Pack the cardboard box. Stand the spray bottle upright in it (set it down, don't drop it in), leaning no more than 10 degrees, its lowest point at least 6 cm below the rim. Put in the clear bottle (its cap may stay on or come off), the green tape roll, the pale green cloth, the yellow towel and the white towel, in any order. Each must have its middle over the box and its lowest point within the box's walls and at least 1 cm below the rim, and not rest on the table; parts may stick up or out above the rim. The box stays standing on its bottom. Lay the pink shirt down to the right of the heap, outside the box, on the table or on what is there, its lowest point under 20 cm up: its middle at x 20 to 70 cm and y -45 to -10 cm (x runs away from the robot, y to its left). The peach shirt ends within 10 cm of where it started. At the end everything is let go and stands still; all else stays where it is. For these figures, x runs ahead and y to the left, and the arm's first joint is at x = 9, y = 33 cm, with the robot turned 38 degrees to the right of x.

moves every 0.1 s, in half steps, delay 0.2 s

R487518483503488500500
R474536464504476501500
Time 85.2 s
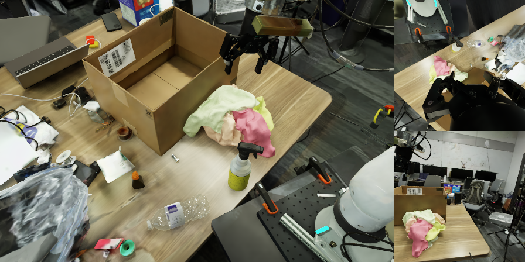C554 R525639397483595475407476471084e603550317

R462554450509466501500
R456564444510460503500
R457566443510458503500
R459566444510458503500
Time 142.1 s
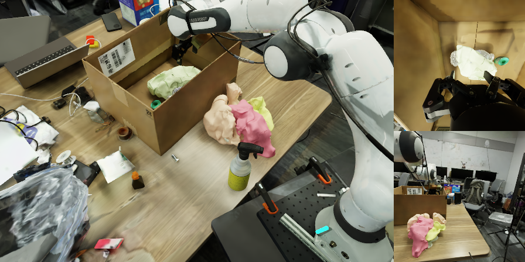C554 R485697484494600508435502424084e557602384

R550390444495502497500
R570400422492504494500
R584412407489506495500
R592418399487508493500
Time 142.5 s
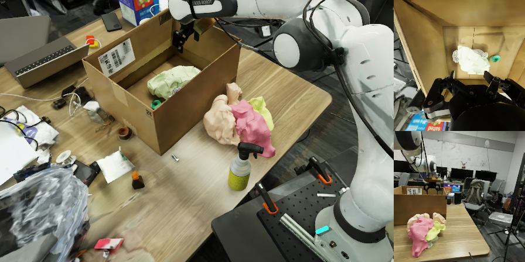C554 R488679481495600508435503424084e561590379

R596422394489510495500
R594422393489510495500
R587434400491510496500
R579444407492508497500
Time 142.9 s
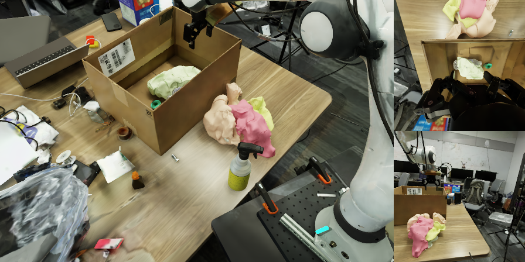C554 R499668470498600504433502426084e568576371

R571456418494508498500
R567482423496508502500
R567504427498508503500
R565518433500508503500
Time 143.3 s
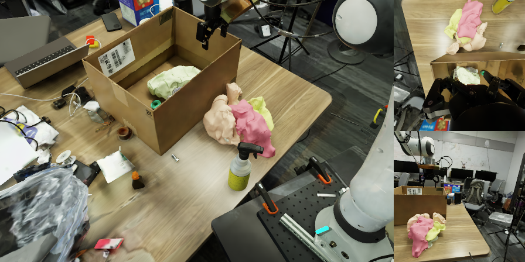C554 R512660455501600500431501427084e577563359

R560532440502508504500
R555540444502510504500
R552542448504510505500
R550542450504508505500
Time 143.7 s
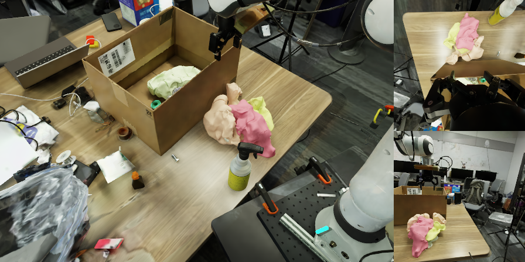C554 R522664445502600498430500429084e582558352

R552540451505508506500
R551538453505508506500
R551536453505508506500
R550536454505510506500
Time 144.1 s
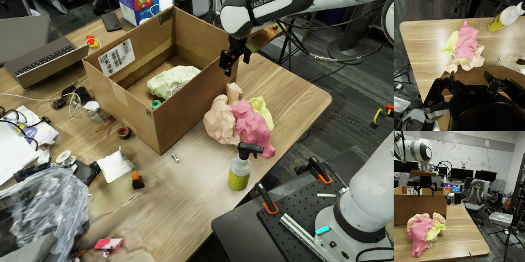C554 R530673435503600498428500431084e586555346

R547536458505510506500
R546534459505508506500
R542530466505508506500
R534522473505508506500
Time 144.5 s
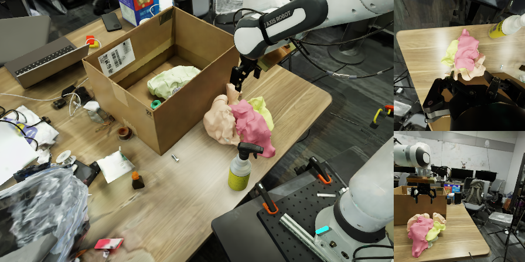C554 R539681426502600498426500432084e590553341

R528516481505508506500
R517506493505506506500
R513502499505506506500
R507498505505506503500
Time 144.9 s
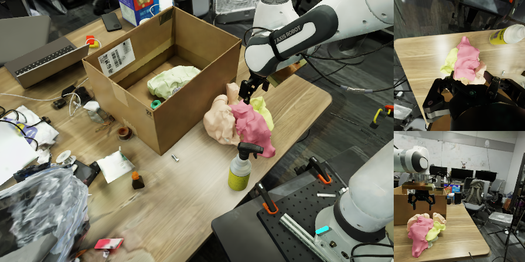C554 R545686420502600498425500434084e592552338

R504496508505506503500
R503496512507504505500
R502496514507504505500
R504496515507504505500
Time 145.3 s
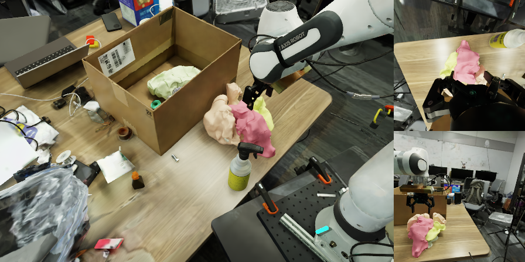C554 R547689416502600498425500434084e593551336

R504496515505504503500
R502492518505504503500
R498488523505504503500
R496486527507504505500
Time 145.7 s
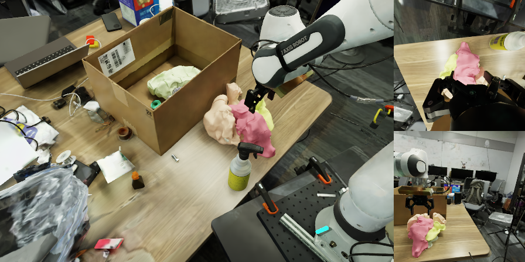C554 R549690414502600497424500435084e594551336

R493484530507504505500
R492486529507504505500
R492486529505504503500
R493488524
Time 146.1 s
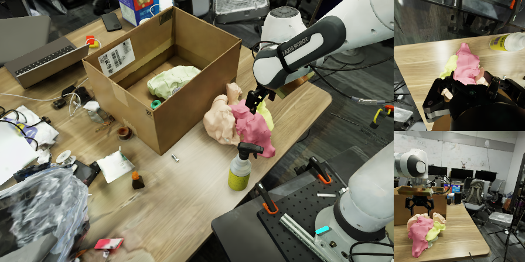C554 R549690414501600498424500435084e594551336

R493490520
R492494514
R494498508
R496502502
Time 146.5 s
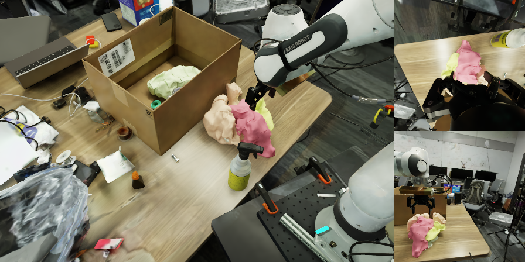C554 R549689417500600500423500436084e594551335

R496504499
R497504498
R497504498
R497504498
R497504498
hold
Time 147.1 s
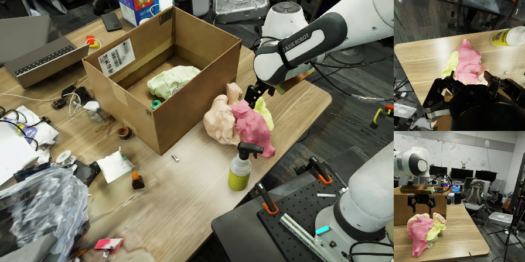C554 R549688418500600500423500436084e594551336

hold
hold
hold
hold
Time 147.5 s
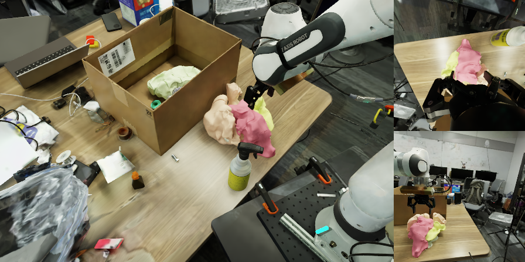C554 R548689417500600500423500436084e594551337

hold
R501528498
R501558498
R500582500
R500602500
R500610500
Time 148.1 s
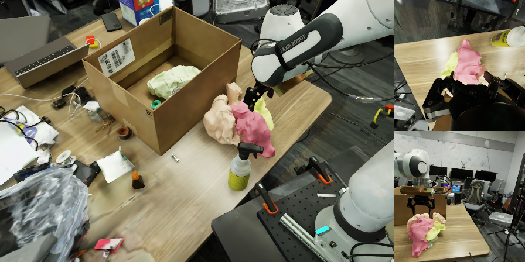C554 R548692417501600499423500436084e592552339

R500608500
R502594501
R502580501
R501558506
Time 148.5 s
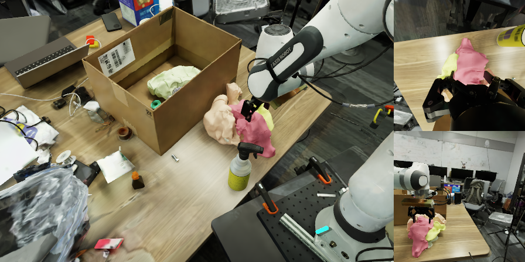C554 R548708416501600498423499436084e586556350

R500540507
R499520509505498503460
R499510509505498503460
R500506507505498503460
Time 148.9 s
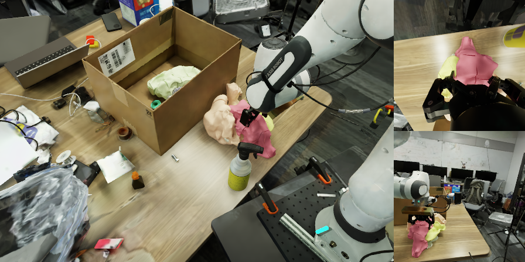C554 R548715416501600498423499436083e583559356

R501506506503498502460
R502506504503498502460
R502506504503498502460
R502506501503498502460
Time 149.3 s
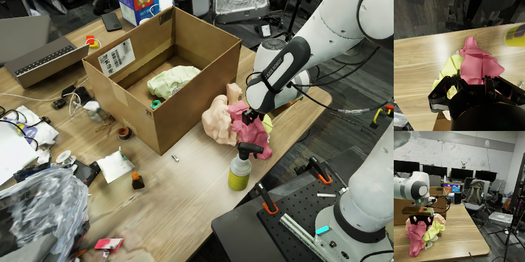C554 R548715417501600499423500436048e582560356

R503504500502498501462
R502504497502498501462
R503502495500498500463
R503502495
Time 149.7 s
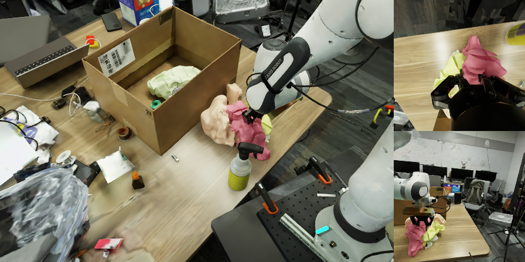C554 R548716418500600500423500436038e582560357

R502502494
R502500494
R502500494
R501464496
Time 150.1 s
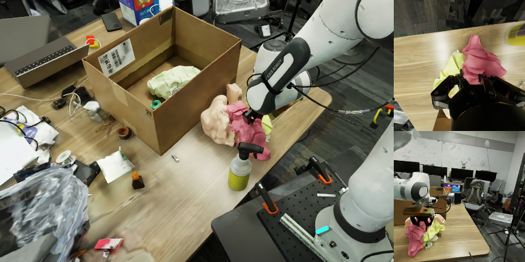C554 R548716417500600500423500436038e582560357

R500428497
R504380501
R507340505
R514316515
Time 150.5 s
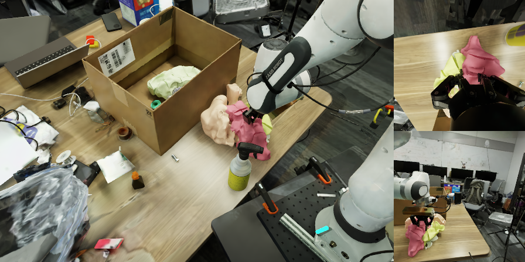C554 R548714417500600500423500436037e583559355

R513352512
R517354517
R521356525
R525346537
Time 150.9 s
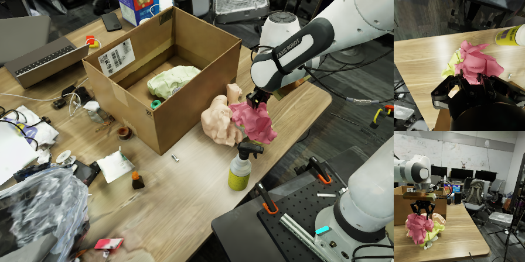C554 R549694419500600500424500436037e591553341

R524354542
R524368539
R515410523
R509444511
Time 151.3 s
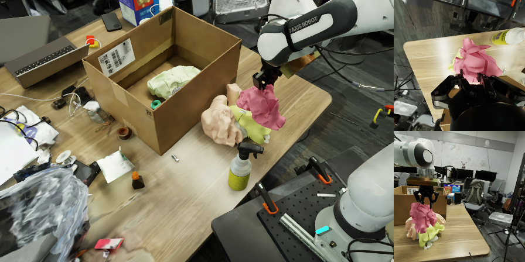C554 R552674425500600501424500435037e597550332

R505468503
R503476502
R502476504
R502478504
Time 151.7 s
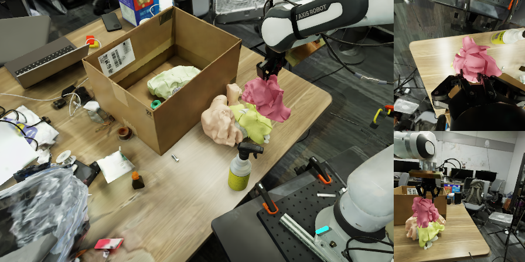C554 R553670426500600501424500435037e599550329

R500482503
R500488500500500500467
R497496498500500500474
R496502495500500500481
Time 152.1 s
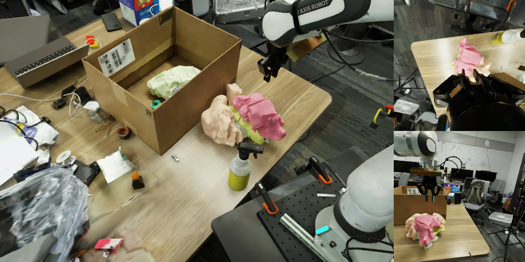C554 R554667427500600500423500436023e599550329

R497504498500500500486
R500504497
R500504497
R501504498
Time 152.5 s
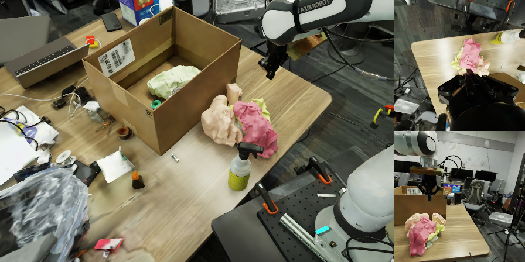C554 R554667426500600500424500436001e599550328

R501504498
R501504498
R501504498
R498504499
R500504500
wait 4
R496522482502498501529
R492542460502494501529
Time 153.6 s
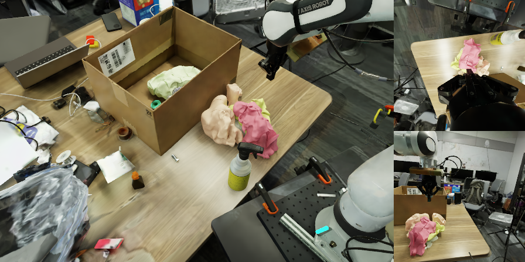C554 R554667426500600500424500436001e599550328

R491556444502492501526
R489564433502490501540
R490564429502488501538
R488560430502488501529
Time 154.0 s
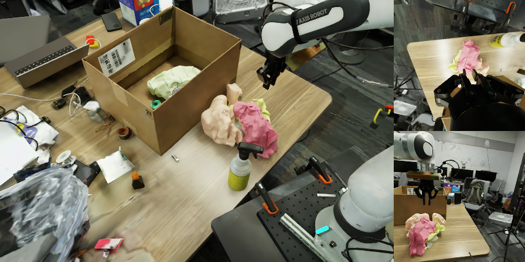C554 R553673421500600499425500434026e599550328

R491564437503488502540
R492568443503488502537
R493572448503490502528
R494580461502492501519
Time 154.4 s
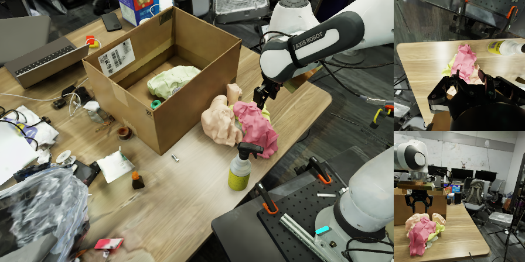C554 R551684411500600499429499430061e598550328

R494588474502494501510
R494592484
R493598493
R493602500
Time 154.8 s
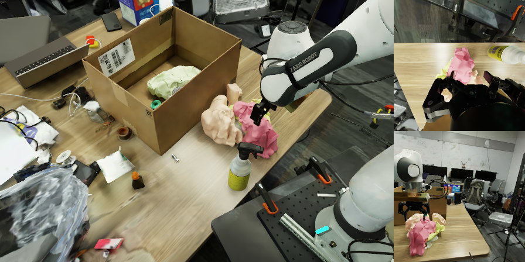C554 R551695405500600500431500428084e596550332

R492600501
R492600504
R493598507
R490582510
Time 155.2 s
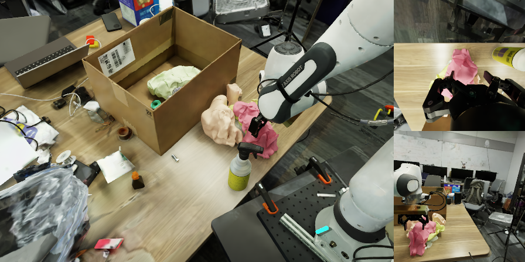C554 R552709403499600500431499428084e589554344

R490568515
R491546516
R491530516
R491516516501498498460
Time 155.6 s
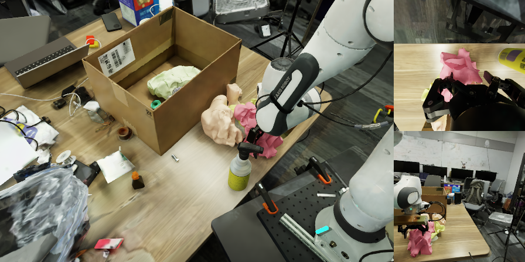C554 R552721402499600499431499428084e582559354

R492508514501498498460
R492504514501498498460
R493504507500498500460
R494506505500498500460
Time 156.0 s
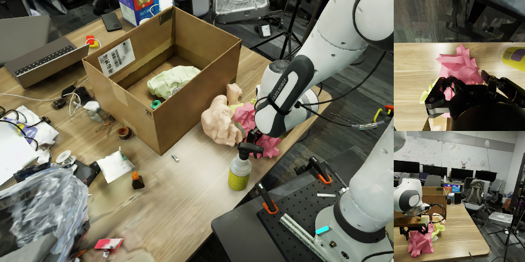C554 R551723403500600500431500428066e581560357

R495506507500498500460
R498506506500498500460
R498506506500498500460
R499504504500500500460
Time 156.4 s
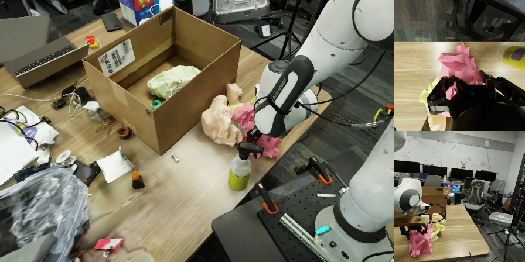C554 R551723403500600500431500427061e581560357

R499504504500500500460
R500502503
hold
hold
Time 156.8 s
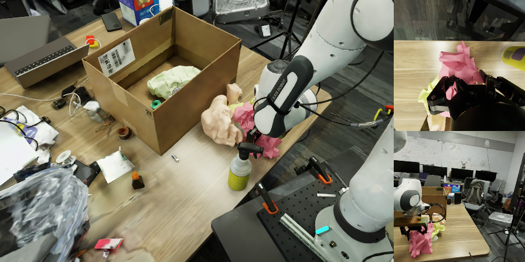C554 R550723404500600500432500427061e581560357

hold
R500466503
R502430501
R504384505
R505342503
R509316509
R510352500
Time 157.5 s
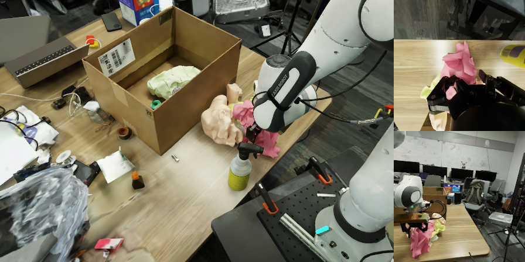C554 R550718406501600499432500427060e583558353

R511352498
R514356500
R516344509
R515332520
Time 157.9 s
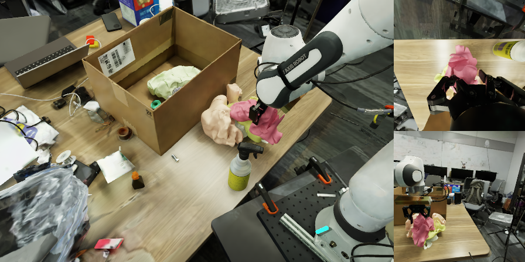C554 R551695410502600501431502428060e594551335

R514326525
R514328525498498506490
R513332524498496506490
R507382507495496507490
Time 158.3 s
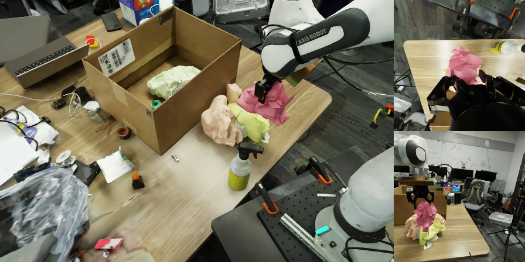C554 R553675416503600501430503428059e600550325

R502428494495496507490
R498468482494496505490
R496488478494494505490
R496490478495494507490
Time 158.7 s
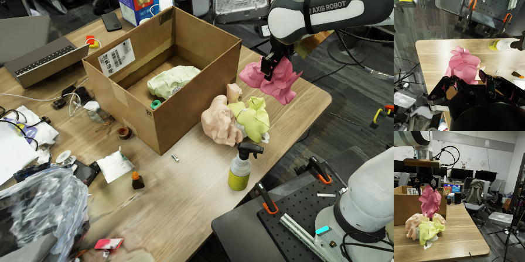C554 R554658421502600502430503429059e604550319

R495490479495496507490
R496490482497496505490
R498490486
R500490490
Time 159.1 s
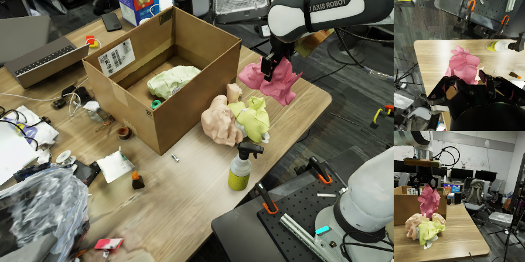C554 R554658419501600500431501428059e604550319

R502494494
R501498496
R502504497
R502506497
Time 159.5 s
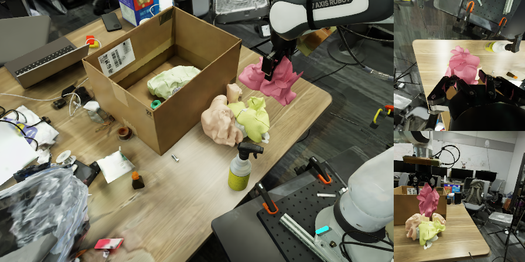C554 R554657418500600500432500427059e605550318

R501506498
hold
hold
hold
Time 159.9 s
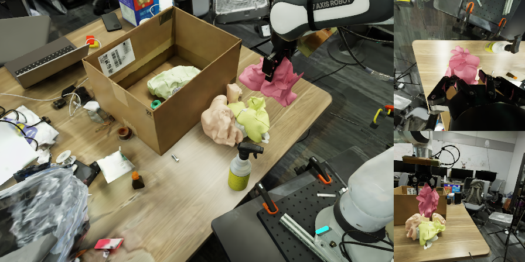C554 R554657417500600499432500427059e605550317

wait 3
R510506531
R521510557
R530516578
R535520596
R534524608
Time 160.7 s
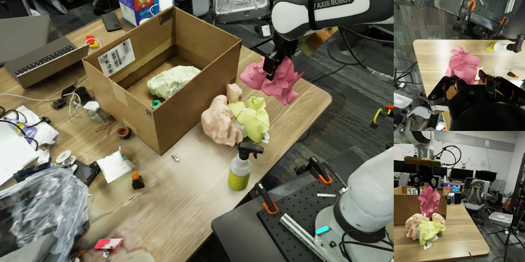C554 R556657420499600501431500427059e604550318

R531526611
R530528613
R529532611
R527532610
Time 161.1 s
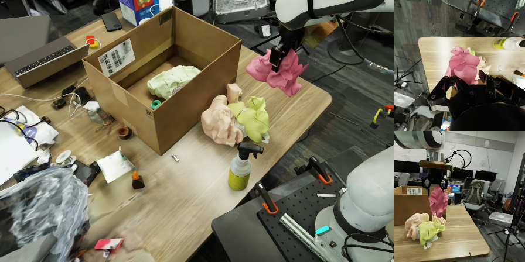C554 R563660434499600501431500427059e601550328

R525540609
R525546609
R525550606
R524558603
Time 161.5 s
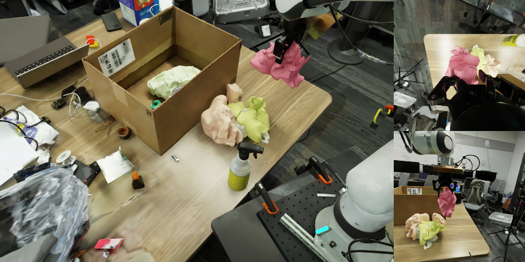C554 R568664447499600501431500427058e597552339

R522564600
R522568597
R520574593
R519578590
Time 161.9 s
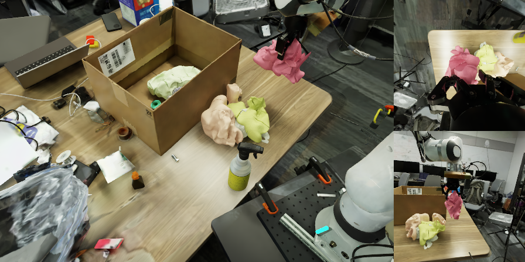C554 R572670457499600501431500427058e594555350

R519582587
R520584586
R520586586
R519586583
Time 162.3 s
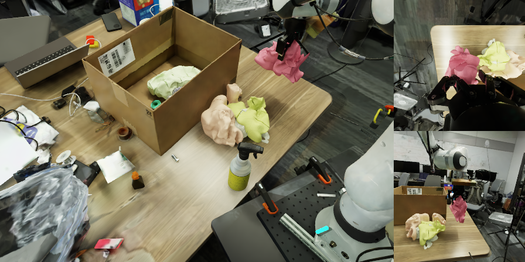C554 R576681469499600501431500428058e591562362

R514594574
R509596560
R502592548
R498582540
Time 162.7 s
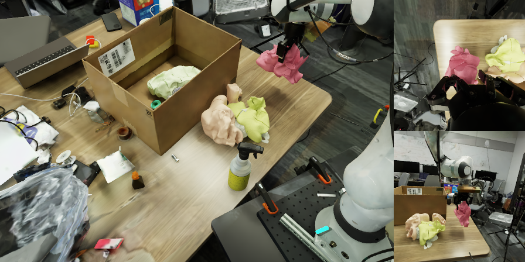C554 R580690476499600500431500428058e590568371

R493570530
R491558523
R490548517
R491542516
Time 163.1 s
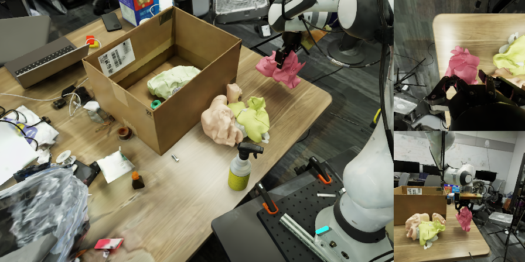C554 R581701480500600500431500428058e588574378

R491538513
R491532513
R491534513
R491534513
